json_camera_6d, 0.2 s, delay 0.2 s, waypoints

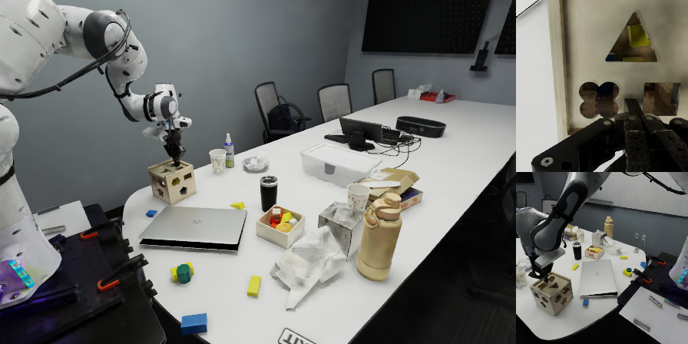R -364 -37 1204, 2 90 43, -78 -25 57, 0. Camera 639, -1 -90 -44
{"arm": {"position": [-0.364, -0.037, 1.204], "rotation": [-0.628, 0.343, -0.699, -0.778, -0.254, 0.575], "gripper": 0.000}}

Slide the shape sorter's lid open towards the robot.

{"arm": {"position": [-0.389, -0.017, 1.180], "rotation": [-0.630, 0.350, -0.693, -0.776, -0.268, 0.570], "gripper": 0.001}}
